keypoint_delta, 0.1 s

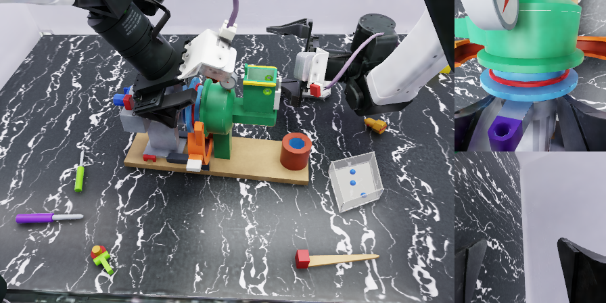R 77 377 595, -98 -1 20, 8 -94 34, 90. L -86 362 431, 48 86 14, -14 24 -96, 62. Camera 483, -1 74 67, 100 2 0

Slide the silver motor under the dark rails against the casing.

R500500500500504499500496502 L509507496520481539508500460
